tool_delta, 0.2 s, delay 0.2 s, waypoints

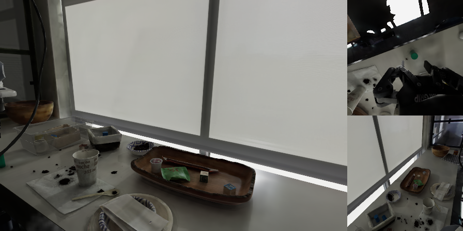R -704 291 731, 2 100 -3, -63 4 78, 64. Camera 419, 1 23 97, 100 -3 0

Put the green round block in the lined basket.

R502511530496499501499
